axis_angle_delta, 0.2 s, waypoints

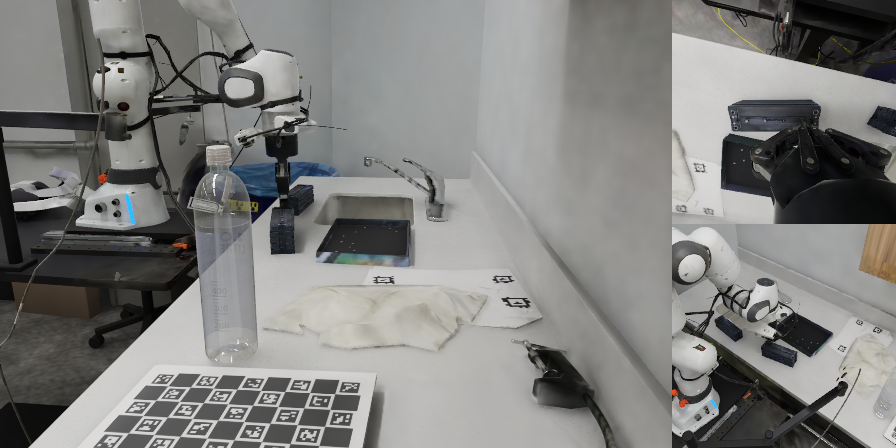R 381 -51 80, 0 -1 -100, -18 98 -1, 3. Camera 635 -1264 387, -10 95 -28, 99 11 -1

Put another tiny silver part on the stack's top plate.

position: 0.0 0.0 0.1; rotation: 0.80 0.54 0.27 0.6; gripper: 1.7
